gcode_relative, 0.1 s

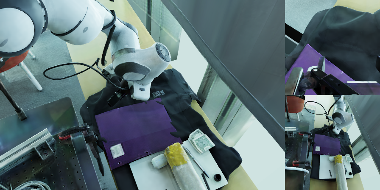R 495 257 69, -45 27 -85, 79 57 -23, 88. Camera 388 -301 862, 22 55 -81, 93 -37 0

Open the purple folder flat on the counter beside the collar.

G91 G1 X-0.3 Y-0.3 Z-3.0 A-0.2 B0.3 C-0.2 S88.1
